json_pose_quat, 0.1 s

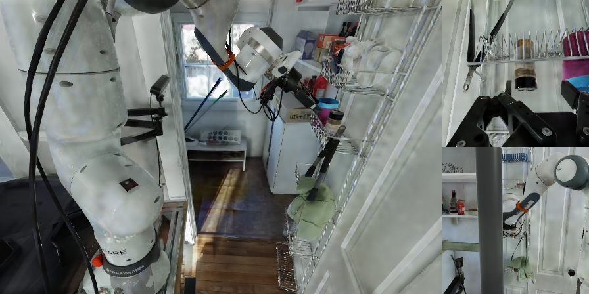R 569 339 352, 74 -29 -61, 36 93 0, 73. Camera 192 -282 592, 6 84 -53, 100 -6 0
{"arm": {"position": [0.569, 0.339, 0.352], "rotation": [0.435, 0.165, 0.882, -0.081], "gripper": 0.073}}

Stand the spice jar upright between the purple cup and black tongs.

{"arm": {"position": [0.536, 0.339, 0.360], "rotation": [0.438, 0.175, 0.877, -0.088], "gripper": 0.072}}
